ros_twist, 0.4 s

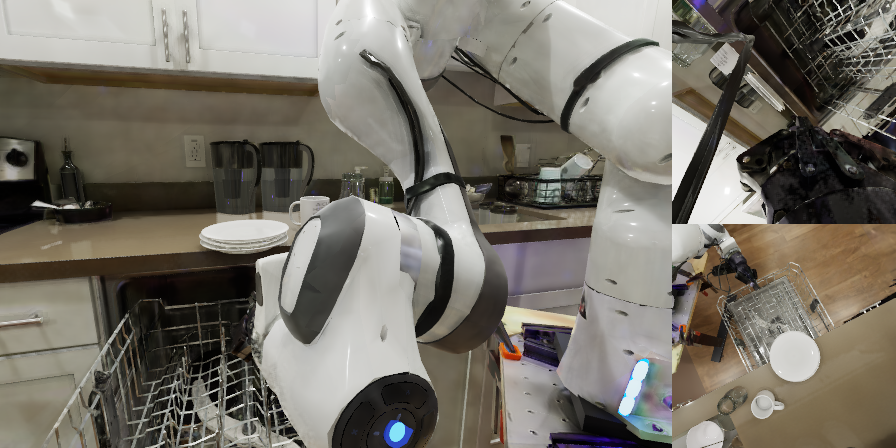R 478 140 10, 75 -64 -18, 35 61 -72, 0. Camera 184 526 224, 39 -90 -21, -92 -40 0

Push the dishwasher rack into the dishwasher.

twist: {linear: {x: -0.035, y: 0.093, z: -0.060}, angular: {x: -0.05, y: 0.17, z: 0.04}}
gripper: {position: 0.000}
